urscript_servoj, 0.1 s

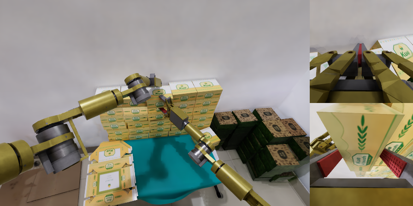R joints -83 105 -120 67 -29 9 -71, 676 -28 363, 80 59 -1, 0 -1 -100, 83. L joints -144 -113 150 -38 -2 45 -63, 778 -18 408, 72 -30 -62, -20 -95 23, 0. Torso joints 17. Base. Camera 62 -2 953, 71 1 -70, 1 -100 0
servoj([-1.4489, 1.8356, -2.0955, 1.1777, -0.5015, 0.1531, -1.2451]) # right
rq_move(0) # right
servoj([-2.5089, -1.9640, 2.6169, -0.6664, -0.0292, 0.7775, -1.0935]) # left
rq_move(255) # left
set_torso([0.017])
set_base([0.000, 0.000, 0.0000])

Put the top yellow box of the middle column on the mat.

servoj([-1.4563, 1.8356, -2.0965, 1.1855, -0.5043, 0.1522, -1.2451]) # right
rq_move(18) # right
set_base([0.000, 0.000, -0.0002])
